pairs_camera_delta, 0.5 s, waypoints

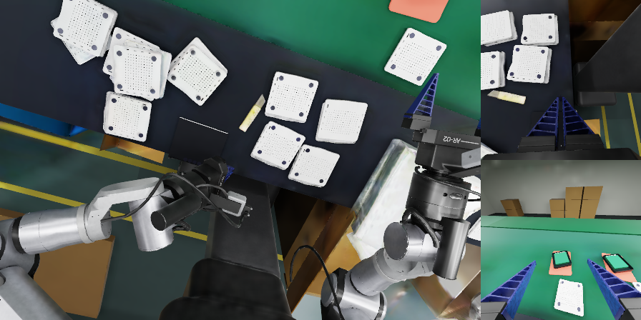R 377 -128 539, 15 -97 -20, 99 14 7, 103. L -24 28 816, 54 -21 82, -32 85 43, 10. Camera 767, 0 46 -89

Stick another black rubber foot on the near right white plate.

L: position x=+204 y=-11 z=-13 rotation rx=+0.2 ry=+0.3 rz=+0.3 grip=-8
